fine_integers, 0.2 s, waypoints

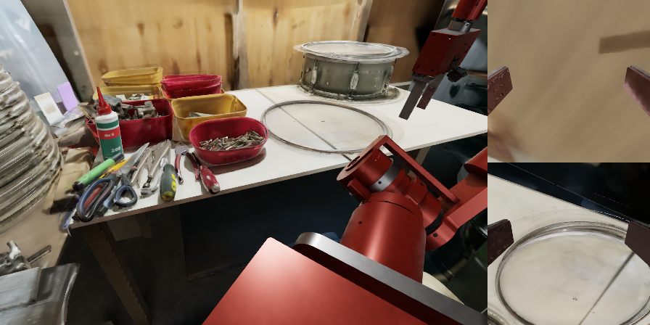R 61 -735 121, 9 -4 -100, 28 96 -1, 94. L 312 479 94, -1 -2 -100, 1 100 -2, 94. Base. Head -54 34. Camera 82 -45 329, 49 -67 -56, -81 -58 0
6132,-73493,12091,4277,30155,-366,9400,31235,47861,9443,-163,-31339,317,9400,0,0,0,-9486,5982

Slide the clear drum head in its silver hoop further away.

4736,-73267,9091,3844,29385,-387,9400,31231,47847,9414,-113,-31333,297,9400,-4,1,-1,-9426,5983
